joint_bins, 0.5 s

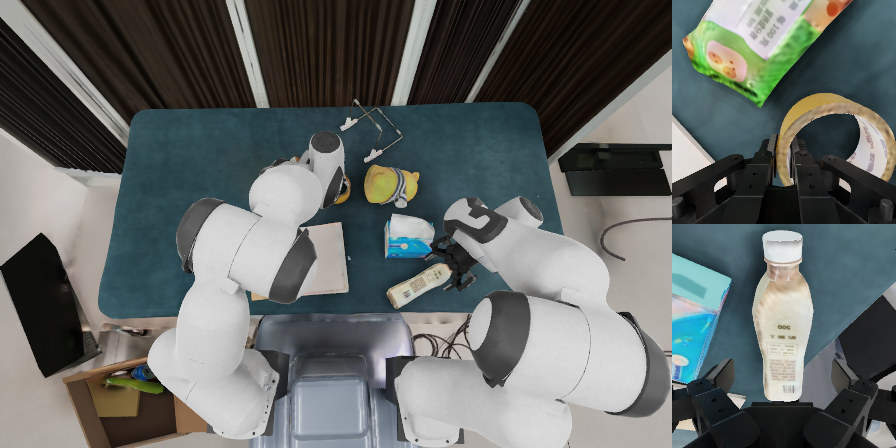R joints -1 -3 -16 -159 25 130 -22, 288 -270 93, -25 43 -87, -87 -50 0, 85. L joints -33 29 11 -123 -12 151 -123, 533 39 39, 1 -2 -100, 90 -43 2, 10. Camera 31 -1 1169, 34 2 -94, 4 -100 0

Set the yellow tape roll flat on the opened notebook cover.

128 128 128 128 128 128 128 254 128 128 128 128 128 128 128 0
